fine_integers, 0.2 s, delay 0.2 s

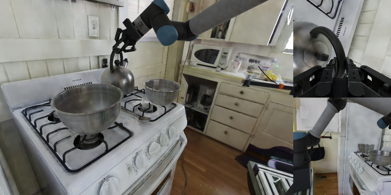R 824 -281 252, 74 5 -67, 66 9 74, 18. Camera 406 381 340, 31 -86 -41, -93 -37 6
82360,-28118,25210,16257,18251,7795,1775

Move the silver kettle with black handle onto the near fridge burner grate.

82364,-27950,26358,16275,18262,7773,0
